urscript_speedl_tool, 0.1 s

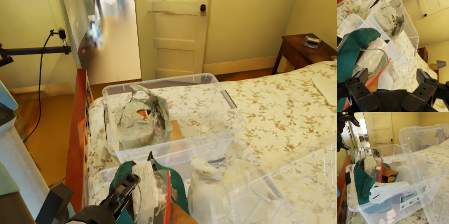R -88 465 256, 25 56 79, 49 -78 39, 85. Camera 922, 0 67 74, 100 0 0

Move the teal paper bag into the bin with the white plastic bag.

speedl(in_tool([0.000, 0.000, 0.000, 0.00, 0.00, 0.00]), a=5)
rq_move(0)
